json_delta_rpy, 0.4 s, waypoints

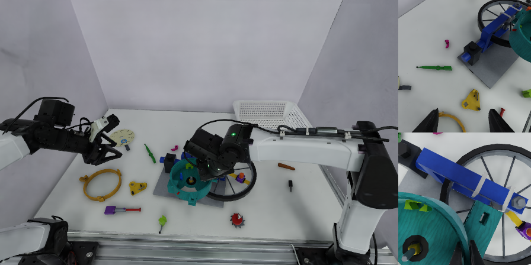R 218 -29 155, 47 13 -87, 30 -95 2, 8. L 249 281 211, 44 -60 -67, -81 -59 -1, 48. Camera -174 11 666, 75 0 -66, 2 -100 2

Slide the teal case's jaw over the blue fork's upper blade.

{"right": {"position": {"x": 6.4, "y": 0.0, "z": -0.2}, "rotation": {"roll": 0.6, "pitch": 0.1, "yaw": -0.1}, "grip": 0.00}, "left": {"position": {"x": -0.2, "y": 0.0, "z": -0.1}, "rotation": {"roll": 0.0, "pitch": 0.1, "yaw": 0.0}}}
